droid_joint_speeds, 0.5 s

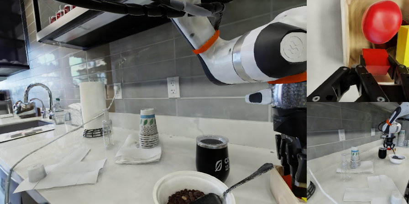R joints -24 25 -5 -110 2 135 -144, 544 -306 47, 0 0 -100, -92 -38 0, 34. Camera 130 -317 268, 70 71 -9, 71 -71 -6

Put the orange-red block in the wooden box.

[0.00, 0.00, 0.00, 0.00, 0.00, 0.00, 0.00, 1.00]
